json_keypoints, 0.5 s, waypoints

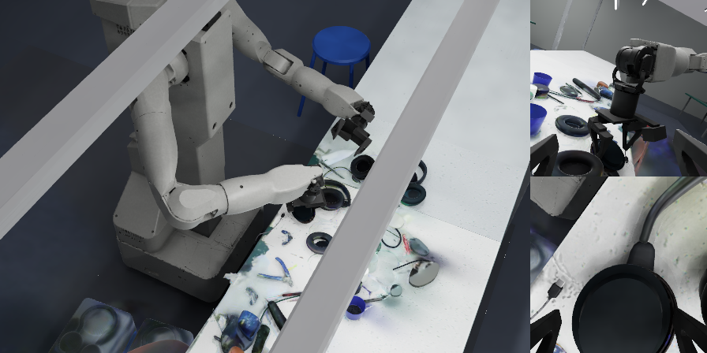R 508 -129 41, -20 11 -97, 77 63 -9, 86. L 570 76 187, 5 -98 17, -91 2 42, 89. Base. Camera 1025 -1424 1813, -30 58 -76, 89 45 0
{"right": {"points": [532.4, -142.8, 157.7, 467.1, -163.1, 45.7, 548.9, -95.8, 36.3]}, "left": {"points": [564.0, 194.2, 167.1, 520.9, 77.4, 210.1, 619.4, 74.8, 164.4]}, "base": [0.0, 0.0, 0.000]}

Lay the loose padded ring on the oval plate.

{"right": {"points": [535.7, -142.5, 178.1, 468.7, -163.0, 67.0, 550.6, -94.7, 56.6]}, "left": {"points": [564.1, 194.3, 167.3, 520.4, 77.5, 210.6, 620.1, 74.8, 164.3]}}
